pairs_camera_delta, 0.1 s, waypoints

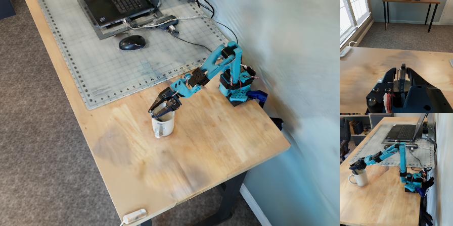R -47 4 1092, -80 60 2, -52 -71 47, 13. Camera 1024, 0 -57 -82

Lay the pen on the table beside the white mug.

position x=+5 y=-24 z=-27 rotation rx=-0.1 ry=+0.7 rz=+1.3 grip=-13
